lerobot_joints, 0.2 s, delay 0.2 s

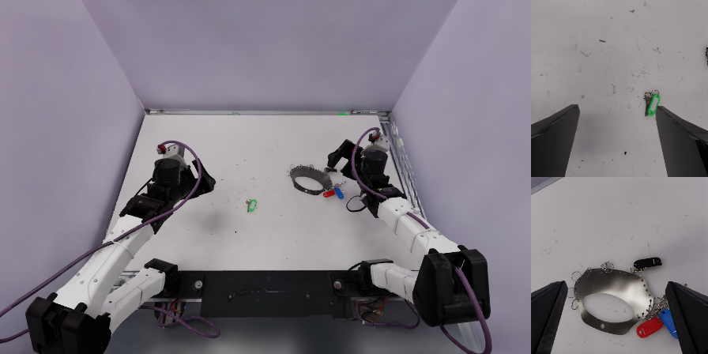R joints 6 68 37 7 4 28, 370 -261 165, 91 2 -41, -16 -90 -40, 92. L joints -16 54 41 -23 -2 -32, 280 209 172, 78 -19 -59, 8 -91 40, 74. Camera -110 11 854, 52 -1 -86, -1 -100 0
{"right_j1.pos": 5.9, "right_j2.pos": 68.2, "right_j3.pos": 36.7, "right_j4.pos": 7.3, "right_j5.pos": 4.1, "right_j6.pos": 28.4, "right_grip.pos": 99, "left_j1.pos": -16.2, "left_j2.pos": 54.2, "left_j3.pos": 40.8, "left_j4.pos": -22.7, "left_j5.pos": -1.6, "left_j6.pos": -31.6, "left_grip.pos": 80}

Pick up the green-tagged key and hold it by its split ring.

{"right_j1.pos": 5.9, "right_j2.pos": 68.2, "right_j3.pos": 36.7, "right_j4.pos": 7.3, "right_j5.pos": 4.1, "right_j6.pos": 28.4, "right_grip.pos": 99, "left_j1.pos": -25.7, "left_j2.pos": 64.8, "left_j3.pos": 44.7, "left_j4.pos": -20.7, "left_j5.pos": -6.0, "left_j6.pos": -27.6, "left_grip.pos": 71}
